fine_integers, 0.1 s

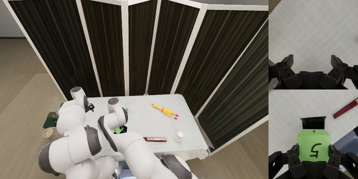R 332 158 261, 0 0 -100, -59 -81 0, 58. L 436 438 241, 0 0 -100, 77 -64 0, 85. Camera -107 33 1150, 70 0 -72, 2 -100 3
33187,15812,26067,-29887,9661,-24,5791,43623,43775,24148,28448,13311,-33,8467

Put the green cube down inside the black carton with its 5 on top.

33280,15760,24944,-29995,9331,-8,1767,43625,43776,24148,28447,13312,-33,8451
